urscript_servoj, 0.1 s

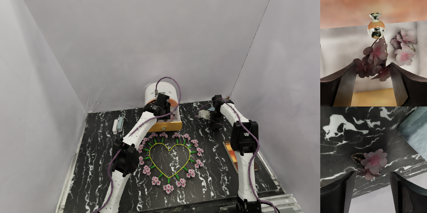R joints -3 140 122 -59 1 -79, 524 -367 44, 24 -3 -97, 94 -23 24, 60. L joints -31 139 139 -47 -15 -21, 532 14 157, 69 -13 -71, -11 -99 8, 55. Camera -93 58 892, 69 -4 -72, -8 -100 -3
servoj([-0.0557, 2.4460, 2.1376, -1.0241, 0.0089, -1.3754]) # right
rq_move(81) # right
servoj([-0.5403, 2.4313, 2.4246, -0.8202, -0.2590, -0.3741]) # left
rq_move(98) # left

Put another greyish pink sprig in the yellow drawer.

servoj([-0.0527, 2.4772, 2.1257, -1.0005, 0.0139, -1.3665]) # right
rq_move(100) # right
servoj([-0.5395, 2.4294, 2.3988, -0.8015, -0.2632, -0.3814]) # left
rq_move(102) # left
